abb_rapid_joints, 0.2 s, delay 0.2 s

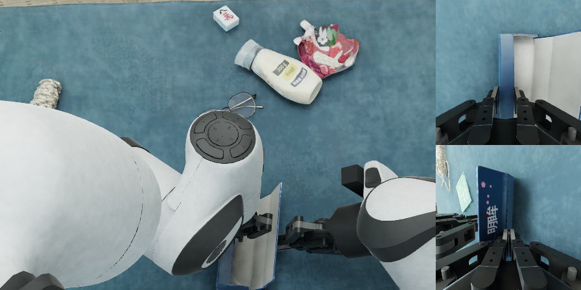R joints 101 -51 -113 -163 14 179 -70, 359 -99 48, 11 72 -68, -8 -67 -73, 1. L joints -19 16 -14 -145 7 161 -74, 378 -15 44, 0 -3 -100, -17 -98 3, 20. Camera 105 15 885, 45 -2 -89, -5 -100 0
T_ROB_R: MoveAbsJ [101.1,-51.4,-113.1,-163.2,14.4,178.9,-70.4], vmax, fine, tool0;
T_ROB_R: g_MoveTo 1.4;
T_ROB_L: MoveAbsJ [-19.2,16.0,-13.6,-145.0,6.8,161.1,-74.0], vmax, fine, tool0;
T_ROB_L: g_MoveTo 19.7;

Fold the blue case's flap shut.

T_ROB_R: MoveAbsJ [102.0,-55.8,-113.4,-162.4,15.1,180.9,-70.0], vmax, fine, tool0;
T_ROB_R: g_MoveTo 0.7;
T_ROB_L: MoveAbsJ [-20.1,13.7,-12.6,-145.2,7.8,158.5,-74.6], vmax, fine, tool0;
T_ROB_L: g_MoveTo 32.5;
